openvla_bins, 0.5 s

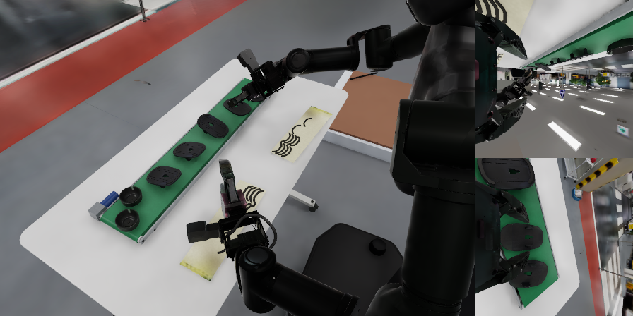R -3 -222 1261, -47 18 87, 72 -50 49, 79. L -48 27 901, -27 -69 67, 0 -70 -72, 96. Camera 799, 0 -70 -72

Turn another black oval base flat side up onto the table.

125 130 135 128 128 128 199 128 128 128 128 128 128 255
